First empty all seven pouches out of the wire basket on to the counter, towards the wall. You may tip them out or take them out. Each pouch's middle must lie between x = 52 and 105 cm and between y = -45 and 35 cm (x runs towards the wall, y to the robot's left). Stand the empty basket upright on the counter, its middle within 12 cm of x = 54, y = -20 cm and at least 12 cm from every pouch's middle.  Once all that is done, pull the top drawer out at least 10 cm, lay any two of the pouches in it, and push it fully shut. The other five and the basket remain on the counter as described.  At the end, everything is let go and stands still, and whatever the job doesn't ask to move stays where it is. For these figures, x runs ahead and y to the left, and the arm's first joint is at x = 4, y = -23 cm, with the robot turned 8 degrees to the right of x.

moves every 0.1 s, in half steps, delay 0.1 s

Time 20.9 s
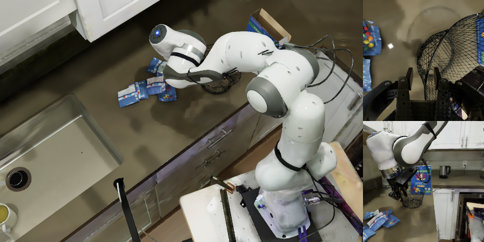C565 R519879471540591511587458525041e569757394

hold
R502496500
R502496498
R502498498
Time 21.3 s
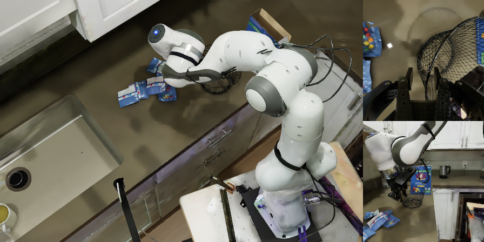C565 R519879472541591511587458525041e569757395

R502498498
R502498498
R502498498
R502498498
R502498498
R502498498
R502498498
R502498498
R503498496
R503498496
R503498496
R503500496
R503502496
R503502496
hold
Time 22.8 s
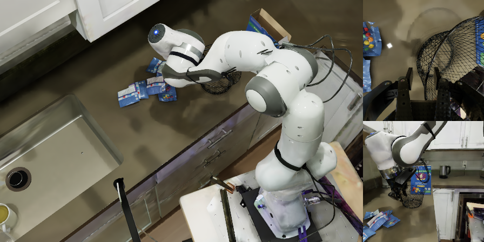C565 R519878472541591511587458525041e569757395

hold
hold
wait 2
R486460485
R473420471
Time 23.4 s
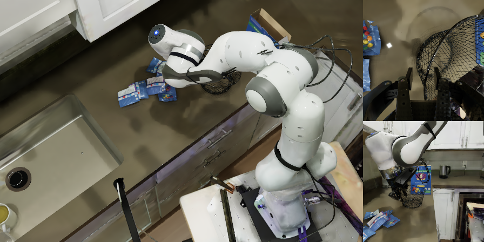C565 R519878472541590512587457525041e569756393

R473408444494494509494
R474410426489488516494
R495440412484482524487
R519468402479478527492
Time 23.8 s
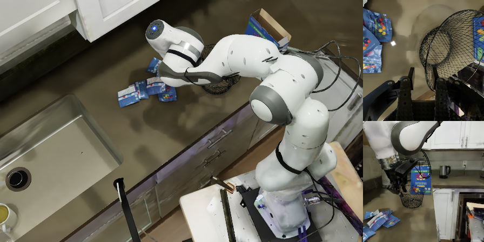C565 R514866463535593509588464531032e572752384

R523490427484482524494
R527500430485480528491
R525504425484478532491
R519504440487482526494
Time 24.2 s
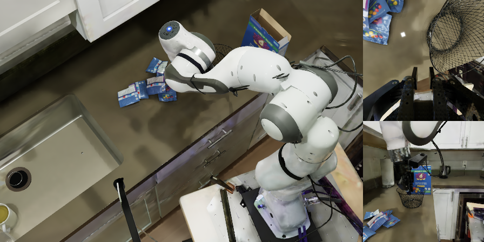C565 R517864452525597502587477542020e576748372

R523500437489480528492
R520498430486478532492
R514498444489482527492
R521506441489484530491
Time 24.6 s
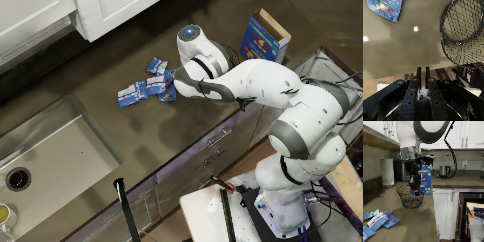C565 R521864441512599494585493553009e581747361

R522514433488482534492
R517514448491486529494
R526530456493492529500
R531542461492494533500
